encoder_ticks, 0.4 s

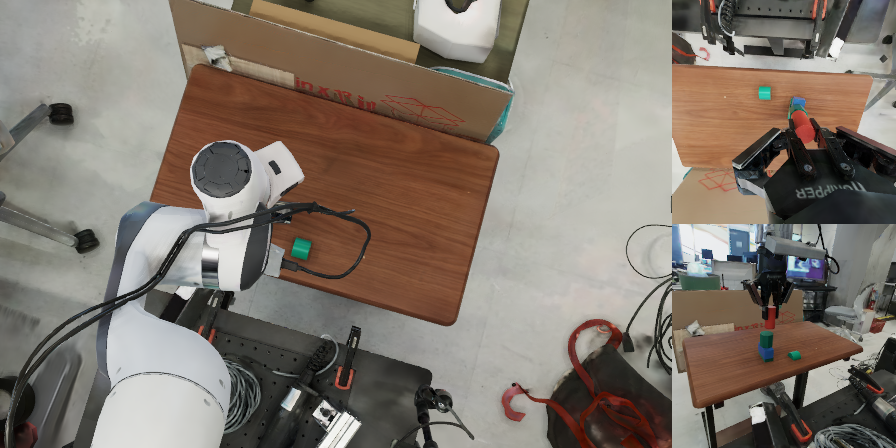R joints 21 7 -9 -132 0 139 6, 506 110 143, -1 0 -100, -11 99 0, 30. Camera 403 -56 1267, 11 3 -99, 31 -95 1
2285,2126,1950,542,2049,3629,2119,30

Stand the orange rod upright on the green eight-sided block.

2280,2136,1954,551,2052,3636,2116,0
